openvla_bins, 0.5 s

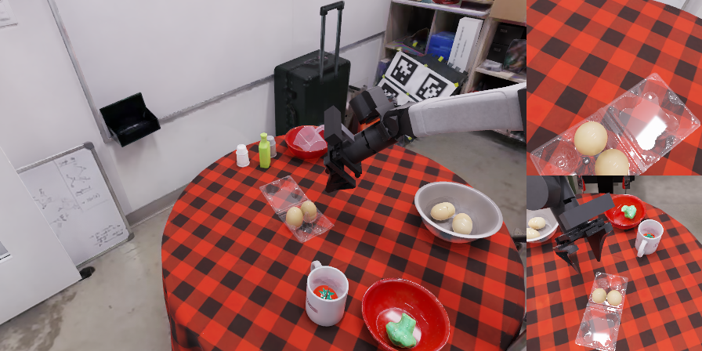R 162 11 837, -68 42 59, 12 -74 66, 58. Camera 699, -5 -78 -63

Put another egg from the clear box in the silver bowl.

122 127 129 129 123 125 199
